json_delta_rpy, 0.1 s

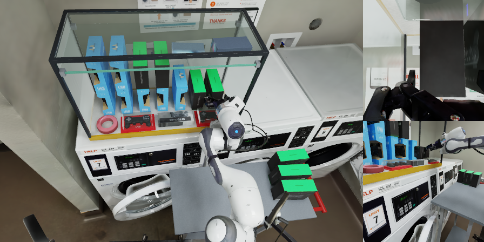R 783 -293 158, 91 2 -41, -2 100 0, 85. Camera 4 -12 1028, 58 -8 -81, -5 -100 7

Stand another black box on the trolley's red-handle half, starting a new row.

{"arm": {"position": {"x": 2.3, "y": 0.8, "z": -1.1}, "grip": 0.96}}
